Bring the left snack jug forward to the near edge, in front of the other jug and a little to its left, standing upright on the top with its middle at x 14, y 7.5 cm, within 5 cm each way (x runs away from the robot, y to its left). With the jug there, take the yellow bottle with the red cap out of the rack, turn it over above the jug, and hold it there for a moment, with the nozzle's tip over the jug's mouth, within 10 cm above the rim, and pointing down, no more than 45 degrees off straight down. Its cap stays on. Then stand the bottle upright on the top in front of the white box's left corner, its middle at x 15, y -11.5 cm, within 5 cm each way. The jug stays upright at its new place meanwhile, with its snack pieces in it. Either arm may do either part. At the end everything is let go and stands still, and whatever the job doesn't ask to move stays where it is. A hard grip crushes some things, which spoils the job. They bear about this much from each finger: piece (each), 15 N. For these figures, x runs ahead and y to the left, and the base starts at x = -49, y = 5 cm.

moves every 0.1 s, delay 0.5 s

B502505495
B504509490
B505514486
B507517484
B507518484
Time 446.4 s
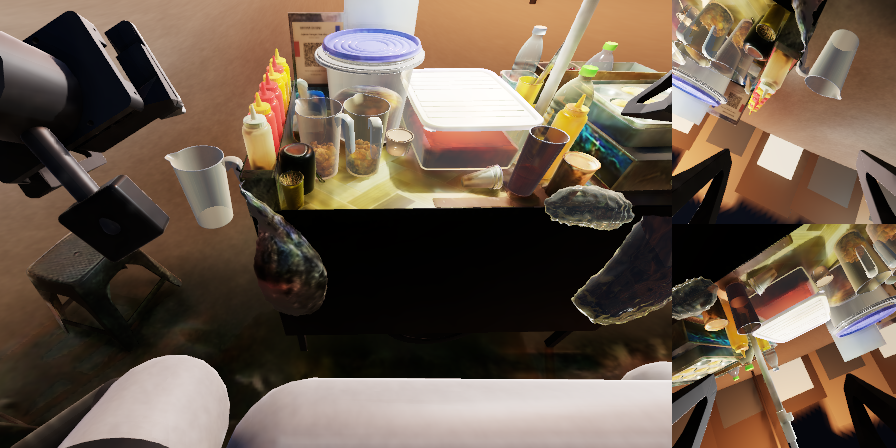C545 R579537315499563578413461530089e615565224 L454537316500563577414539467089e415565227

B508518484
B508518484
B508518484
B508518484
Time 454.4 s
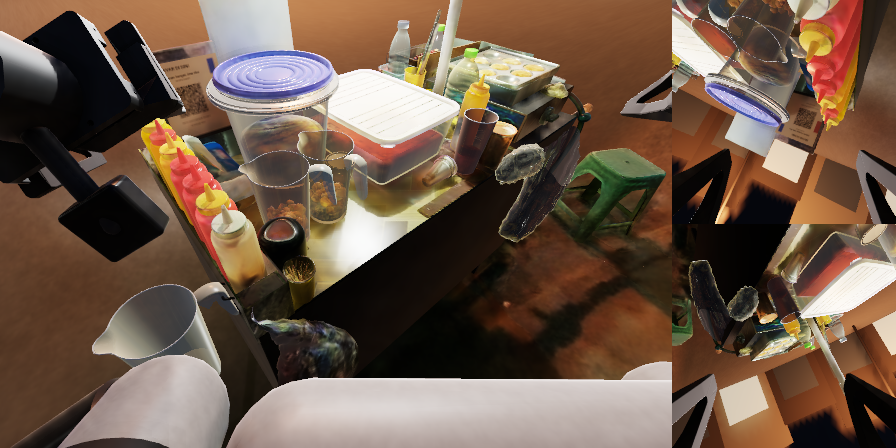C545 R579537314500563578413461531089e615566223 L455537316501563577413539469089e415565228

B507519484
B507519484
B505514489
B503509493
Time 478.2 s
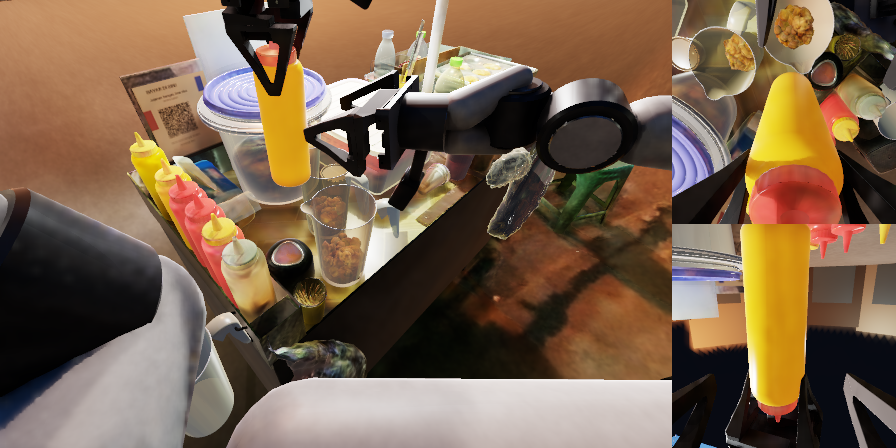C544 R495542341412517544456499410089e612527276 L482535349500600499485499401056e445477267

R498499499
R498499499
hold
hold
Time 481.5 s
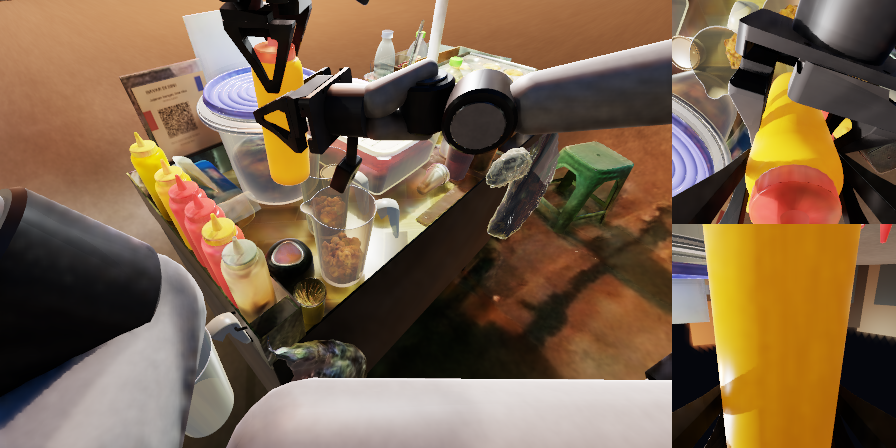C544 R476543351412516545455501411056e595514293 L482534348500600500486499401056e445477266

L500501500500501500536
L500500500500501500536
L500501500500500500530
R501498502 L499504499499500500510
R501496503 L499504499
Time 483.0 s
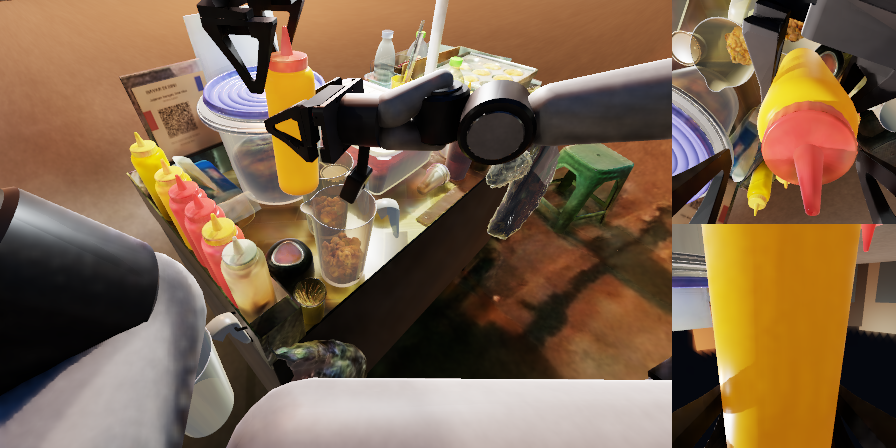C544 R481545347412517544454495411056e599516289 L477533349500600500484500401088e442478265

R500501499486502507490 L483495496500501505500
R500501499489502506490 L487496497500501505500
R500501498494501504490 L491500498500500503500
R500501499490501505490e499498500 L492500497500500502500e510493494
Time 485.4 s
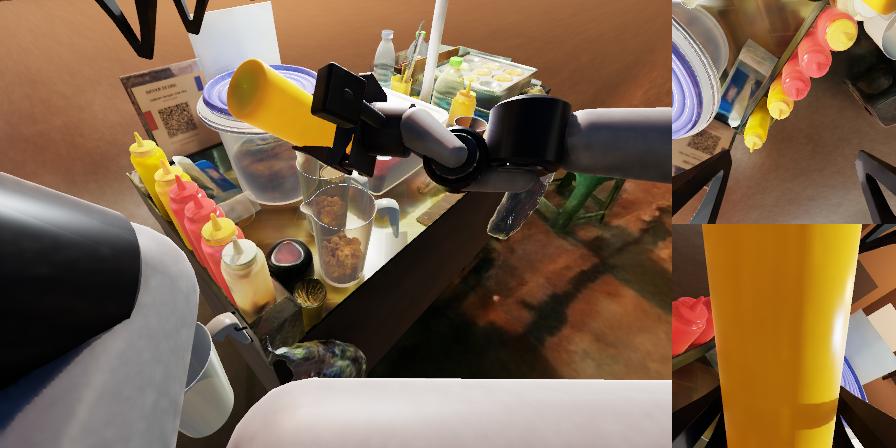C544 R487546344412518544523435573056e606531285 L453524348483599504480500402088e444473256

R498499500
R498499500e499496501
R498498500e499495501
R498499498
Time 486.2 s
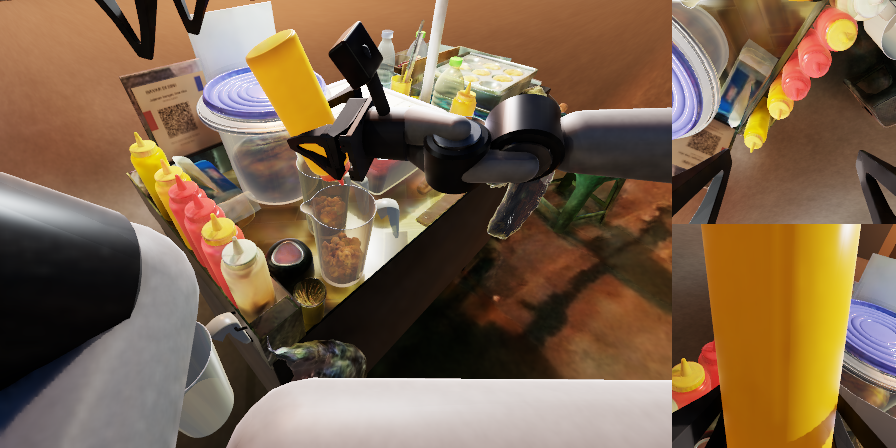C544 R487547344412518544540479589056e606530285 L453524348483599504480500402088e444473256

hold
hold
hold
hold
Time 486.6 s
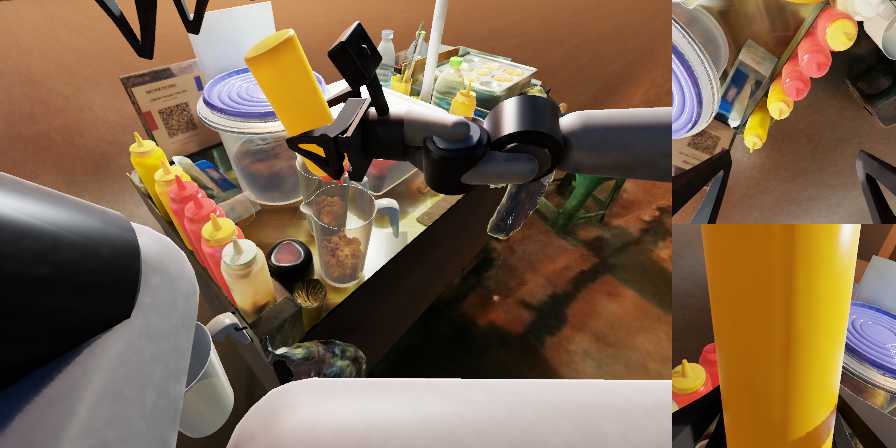C544 R486547344412517543540479589056e606530286 L453524348483599504480500402088e444473256

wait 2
R500501500510498495490
R500501500520496490490
R500500500535494482490e496479501
R499499500544492478490e495475501
R499497500548491476490
R499497499549491476490
R501500501548492476490
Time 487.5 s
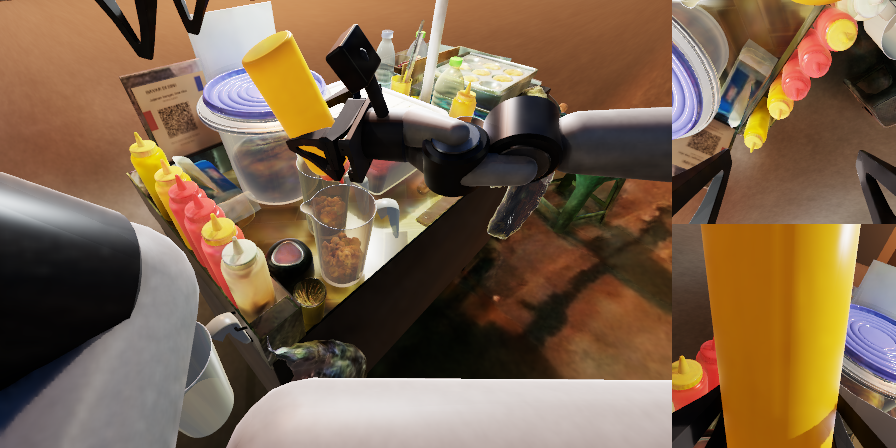C544 R486547344412517543537470588056e605528286 L453524348483599504480500402088e444473256

R501500502548492477490e500499499
R500499502548492477490e502504499
R501499503547492477490
R503499505547493477490
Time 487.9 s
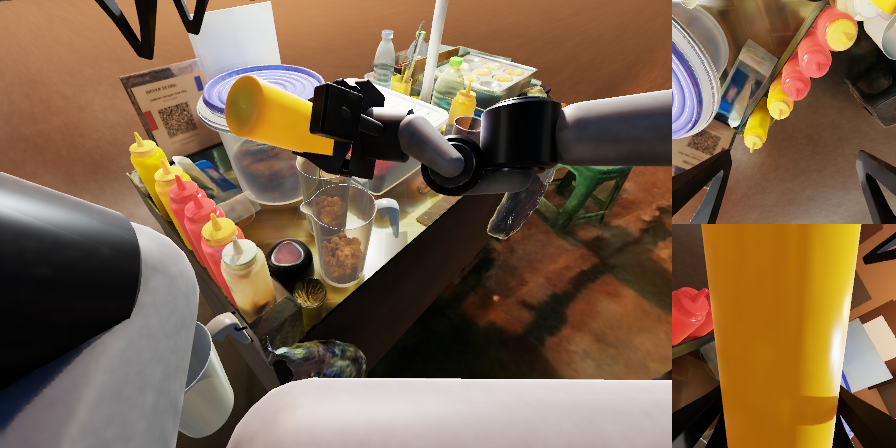C544 R486547343412518543509416553056e604521286 L453524348483599504480500402088e444473256

R502497504549493477490e501498498
R500496502543493480490e504507498
R502496504535495485490
R509496512521499492490
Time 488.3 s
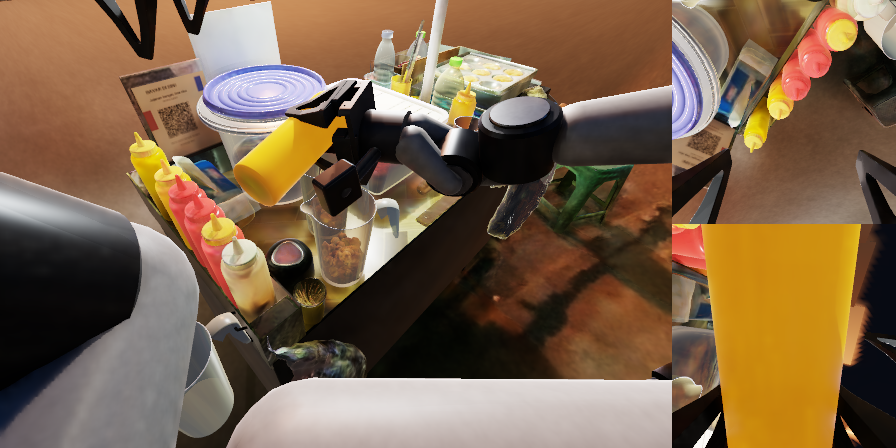C544 R486548343411518542474405485056e603518286 L453524348483599504480500402088e444473256

R513493516511502497490
R522494522508504498490e512516492
R528493528510505497490e515519490
R528493529509506498490
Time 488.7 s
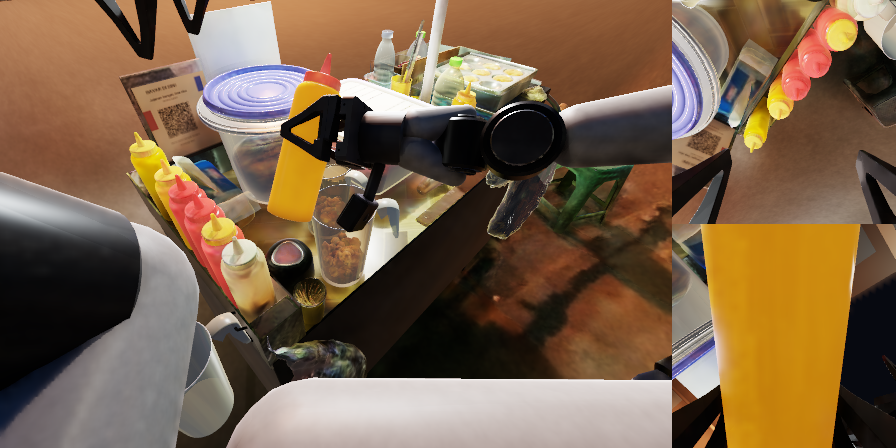C544 R486548342411519542455445430056e603516286 L453524348483599504480500402088e444473256

R527496526509505496490
R528495527510505496490
R530492529511505496490
R519492519507503498490
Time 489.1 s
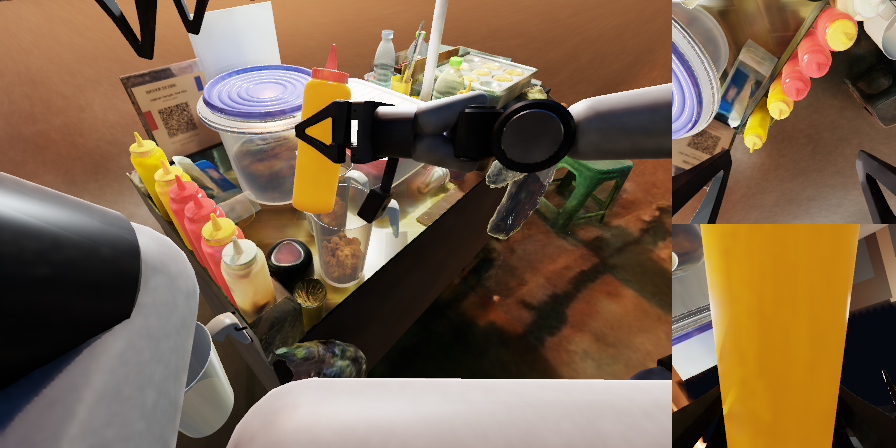C544 R491548348413520545451462422056e605517284 L453524348483599504480500402088e444473256

R519493518507503499490e505509496
R523494522509504497490e505509496
R531493529511505496490
R520495518507503498490
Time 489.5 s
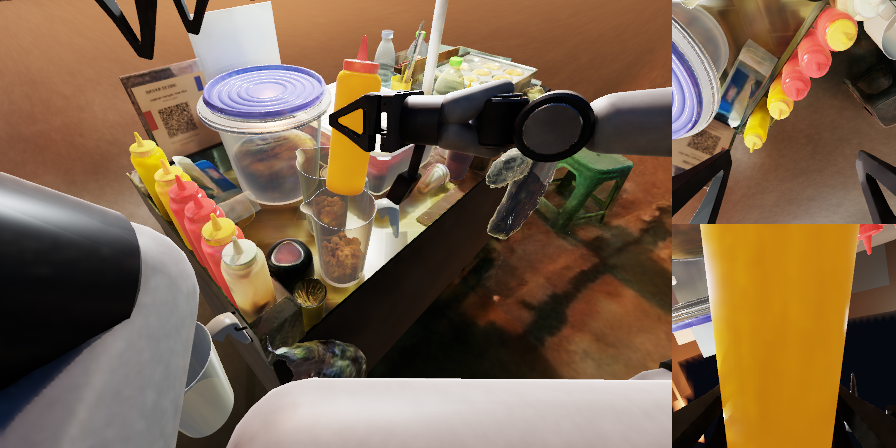C544 R502549358418521552444475421056e608520281 L453524348483599504480500402088e444473256

R519498518506503499490
R523501521507503497490
R529502527508504497490
R525508523506503499490
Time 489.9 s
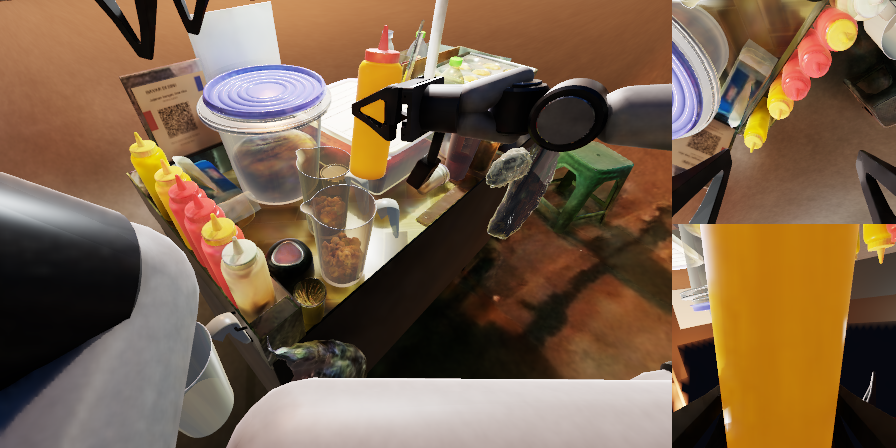C544 R510548365421521557440486422056e610522280 L453524348483599504480500402088e444473256

R521514521505502500490
R519519520503501500490e495499509
R515525515502502500490e494499510
R510525512503503500490
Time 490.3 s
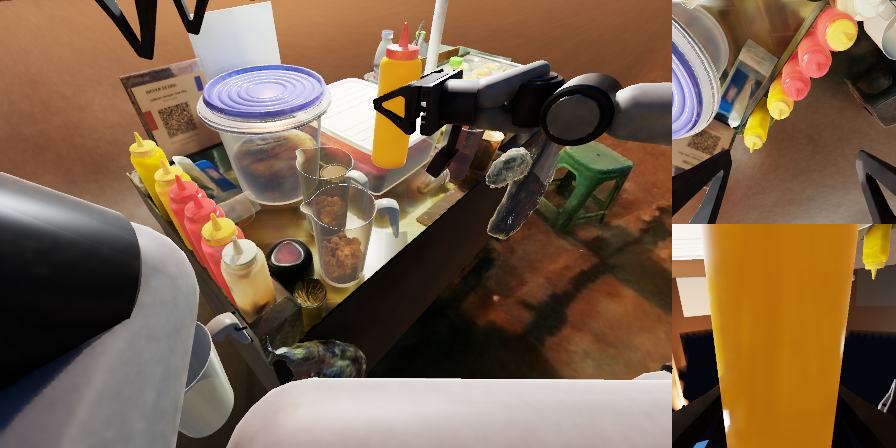C544 R519550373424521562436495423056e611524280 L453524348483599504480500402088e444473256

R506520510503502501490
R506530508501505501490
R504535504502506501490e495504509
R500536501502506501490e492501512
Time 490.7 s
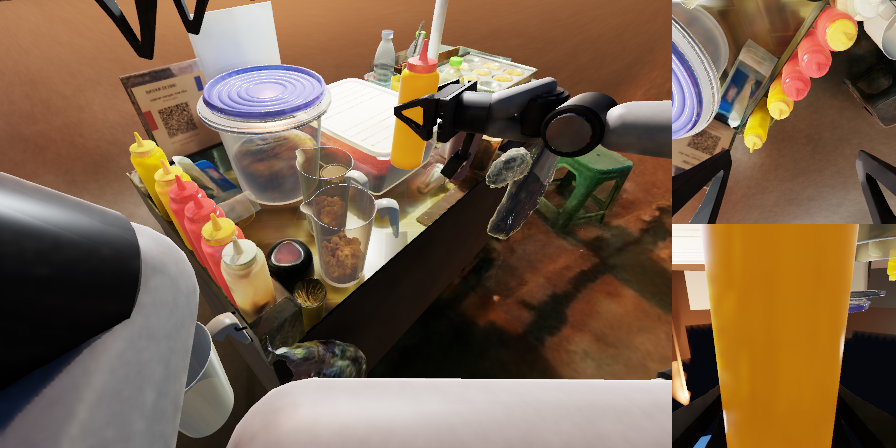C544 R529558381426520565434498425056e610526282 L453524348483599504480500402088e444473256

R498534500501506500490
R495528500503505500490
R498531500502506500490
R499521500501504501490e489497513
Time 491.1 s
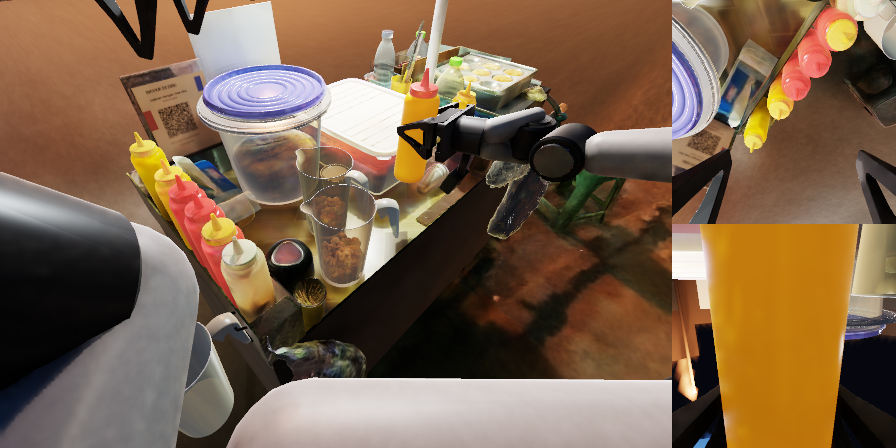C544 R532569384430518569430499429056e609529285 L453524348483599504480500402088e444473256

R500515501501503501490e486492515
R497509503503502501490
R495508502503501501490
R500512502502502501490
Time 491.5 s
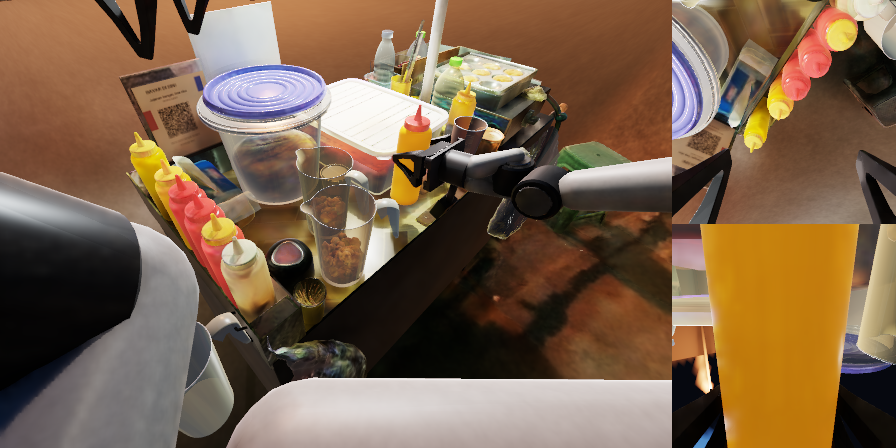C544 R532583384436519575424500435056e606531289 L453524348483599504480500402088e444473256

R499507501e491498508
R499503502e490495509
R498500502
R498499502
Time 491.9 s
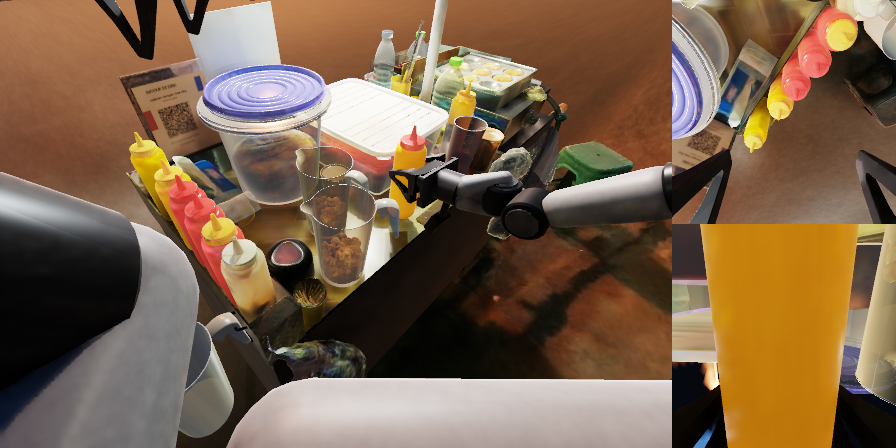C544 R532591384439519577422500438056e602531294 L453524348483599504480500402088e444473256

R501502502
R500503502
R500503501
R499505501e495501505
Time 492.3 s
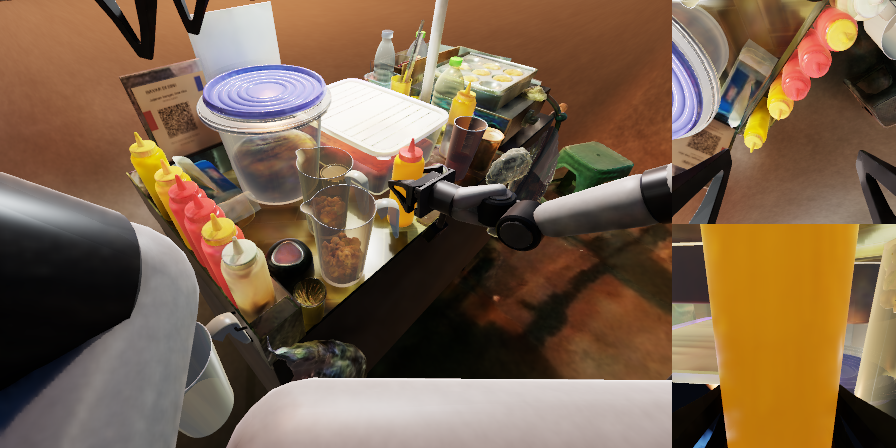C544 R532597384440520577421500438056e600532296 L453524348483599504480500402088e444473256

R500504500e495500504
R499503499
R500503499
R501503500
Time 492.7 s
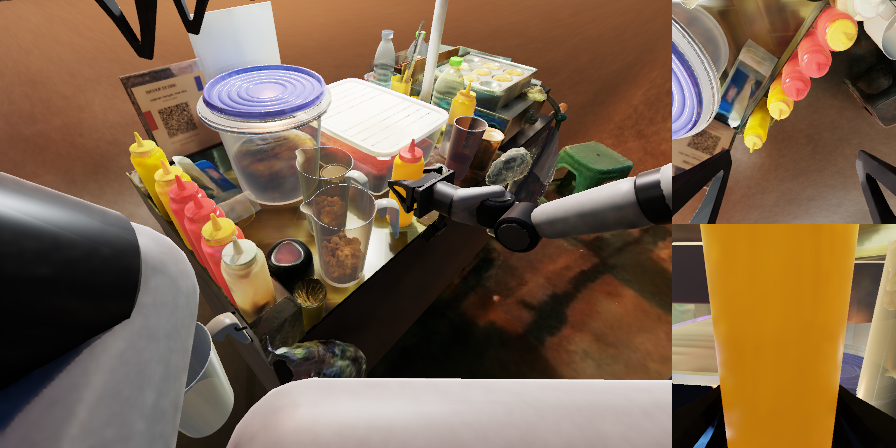C544 R532597385440518578421500439056e599533297 L453524348483599504480500402088e444473256

R501503500
R501503499
R500504499
R501503500
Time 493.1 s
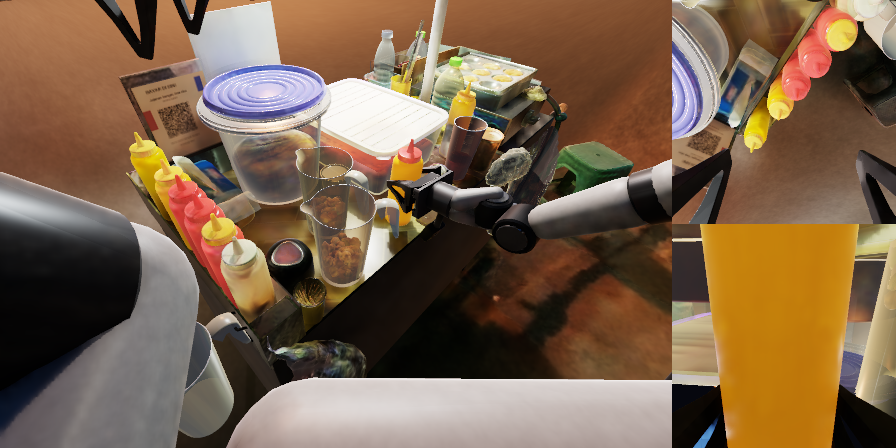C544 R531597385440517578421501439056e598533298 L453524348483599504480500402088e444473256

R500502500
hold
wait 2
R500501500499501500535
R500501500499501500535
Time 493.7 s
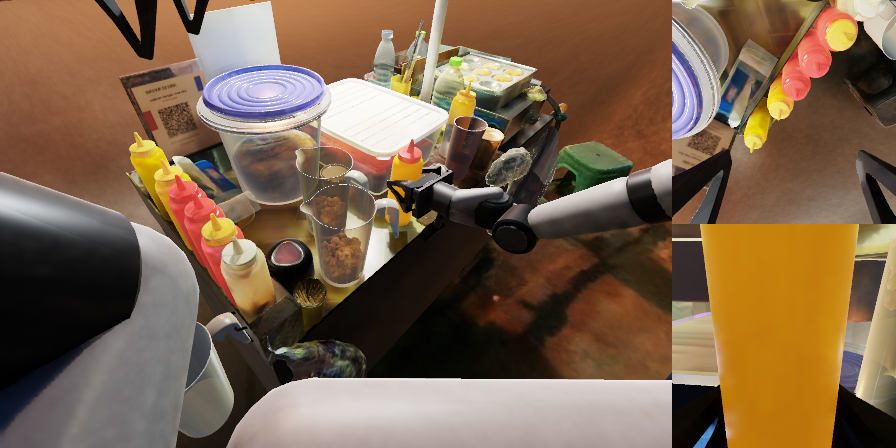C544 R531597385439516578421501439056e598532298 L453524348483599504480500402088e444473256

R501501500500501500530
R500500499500500500510
hold
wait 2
R508497490
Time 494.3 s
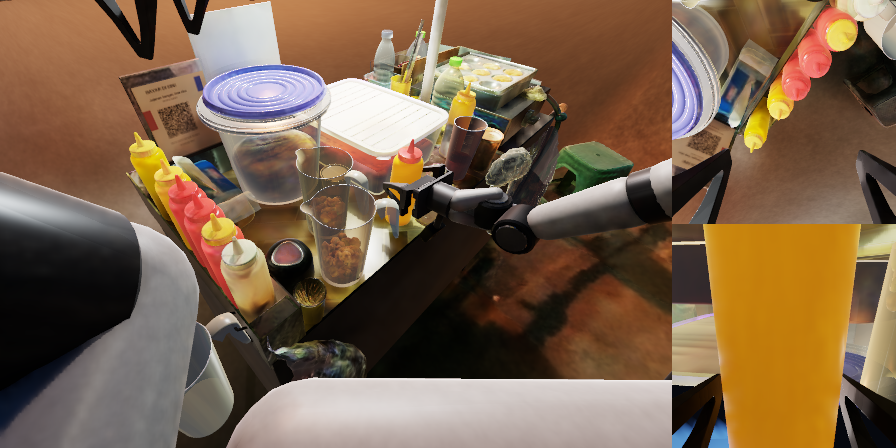C544 R532598385440517578420501439084e598532298 L453524348483599504480500402088e444473256

R516494479
R521487477
R519481482
R514480486
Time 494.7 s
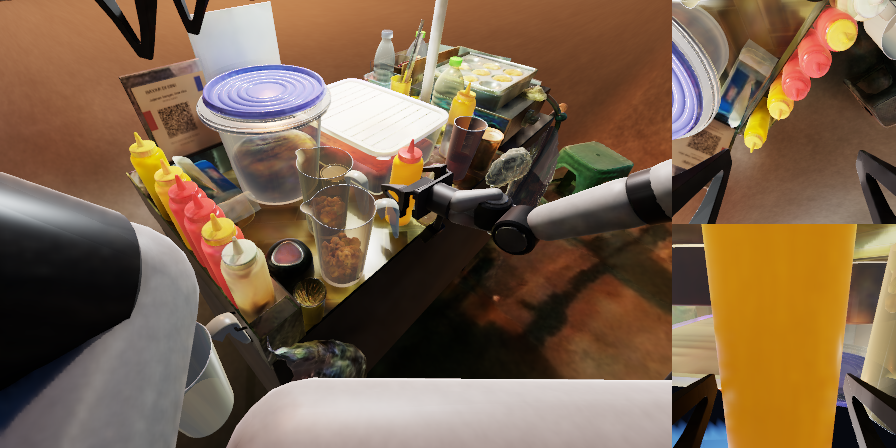C544 R531598385440517578420500440089e598532298 L453524348483599504480500402088e444473256

R512485489
R507490493
R509485491e505487490
R513479485e508481483
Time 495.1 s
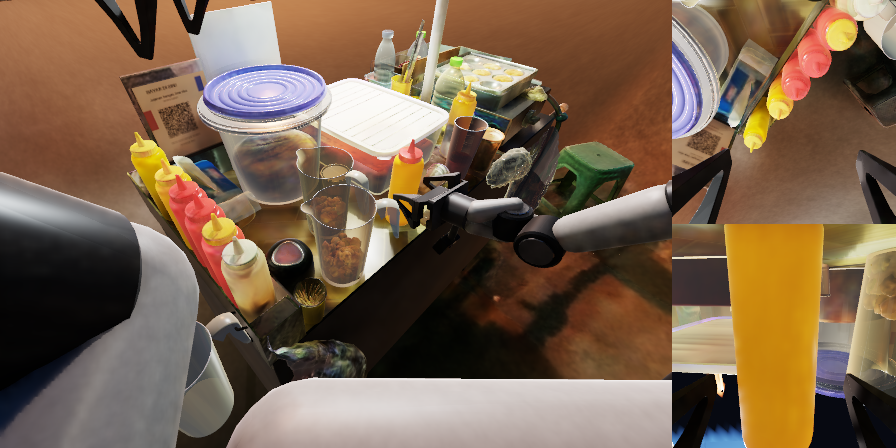C544 R537597376440520578421500439089e603529293 L453524348483599504480500402088e444473256

R508482491
R500488500
R498496501
R499498500
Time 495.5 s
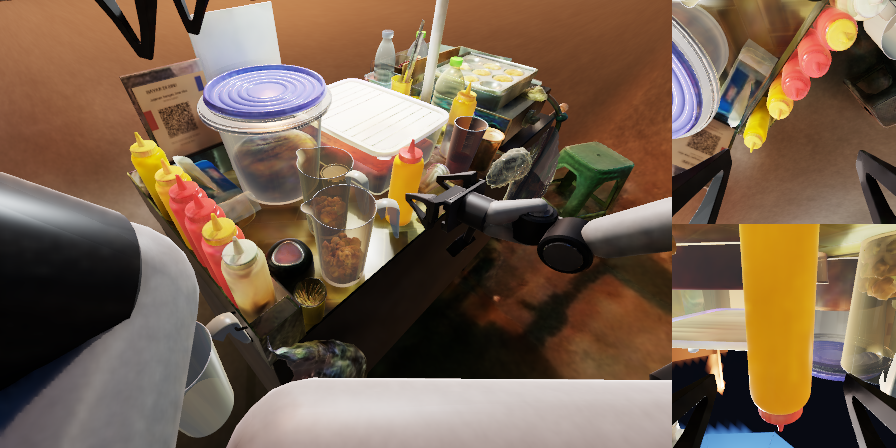C544 R542593371441519578420500440089e608524287 L453524348483599504480500402088e444473256

R498498500
R499499500
hold
hold
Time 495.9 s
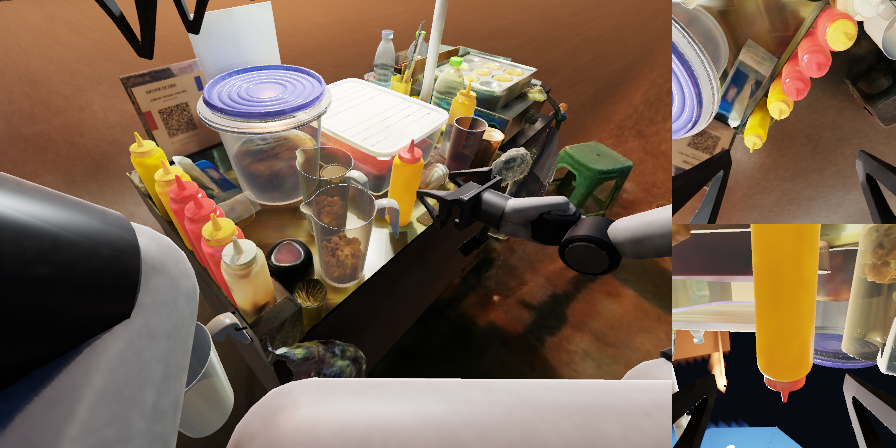C544 R545588368441518579420500440089e609520284 L453524348483599504480500402088e444473256

hold
hold
hold
hold
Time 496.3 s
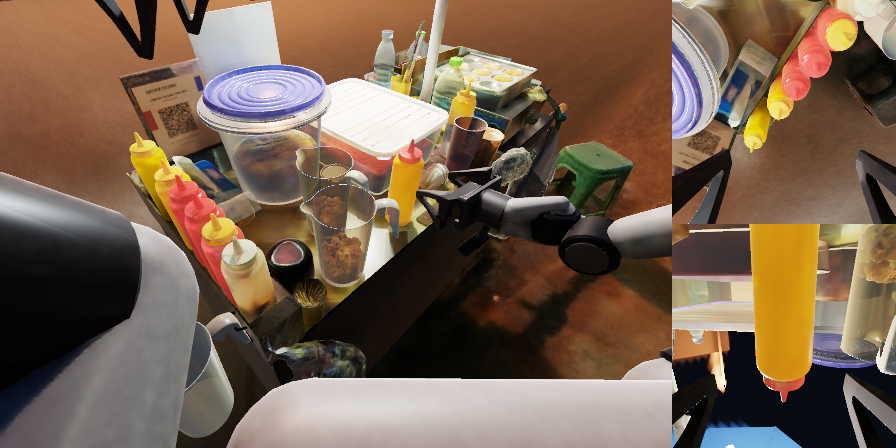C544 R545588368441518579420500440089e609520284 L453524348483599504480500402088e444473256

hold
hold
hold
hold
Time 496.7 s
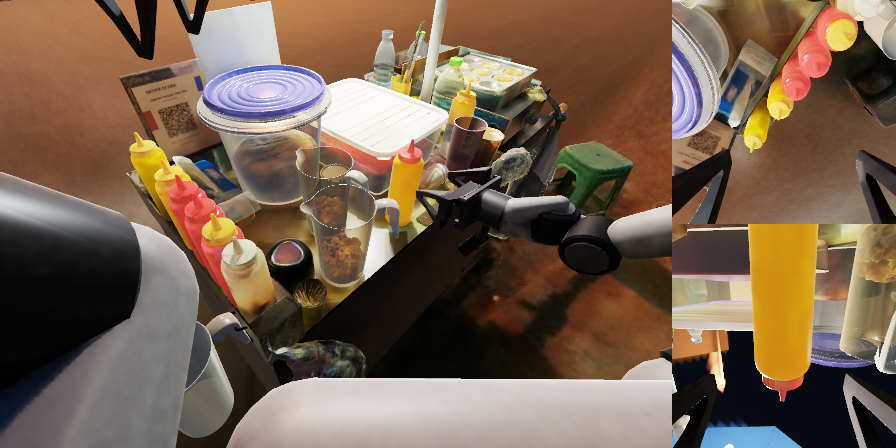C544 R545588368441518579420500440089e609520284 L453524348483599504480500402088e444473256

done
